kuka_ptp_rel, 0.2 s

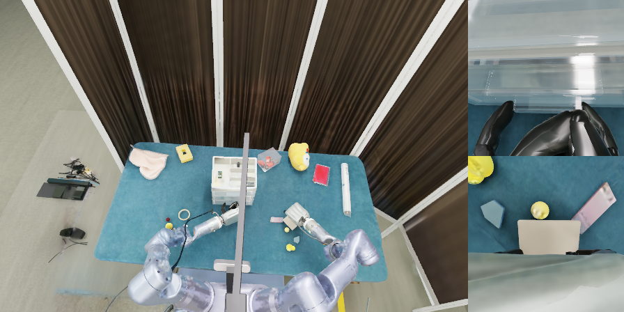R joints 38 -79 0 -71 -92 44 -21, 418 -275 47, -1 -2 -100, 71 70 -2, 59, tips -8 92 120, -20 140 139, -23 80 86, -37 79 75, -49 78 59. L joints -54 -121 -3 -31 104 56 68, 470 37 48, 71 13 -69, 11 -99 -7, 67, tips 29 83 124, 44 139 136, 40 80 83, 47 80 63, 64 78 56. Camera -137 0 1352, 57 4 -82, 9 -100 2

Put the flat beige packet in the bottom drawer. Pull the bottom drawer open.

R: PTP_REL {A1 2.51, A2 3.09, A3 -2.55, A4 -0.66, A5 -7.53, A6 3.37, A7 4.02}
R: GRIP(49.7)
L: PTP_REL {A1 1.63, A2 1.57, A3 -0.56, A4 -5.68, A5 -0.73, A6 -0.67, A7 4.73}
L: GRIP(57.7)
